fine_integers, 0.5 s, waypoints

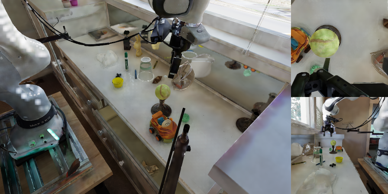R 497 -219 186, -7 15 -99, 73 68 5, 88. Camera 57 -613 587, 45 57 -69, 79 -62 0
49681,-21924,18610,-12049,-27622,-1703,8809

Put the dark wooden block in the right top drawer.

56482,-7805,8371,-21205,-23532,-218,8825
